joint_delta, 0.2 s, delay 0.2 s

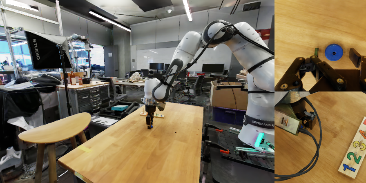R joints 7 34 0 -119 0 154 -5, 573 68 12, 0 -1 -100, -21 98 -1, 62. Camera 246 804 433, 50 -84 -20, -86 -51 0

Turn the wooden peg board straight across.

R492433499487502447489521
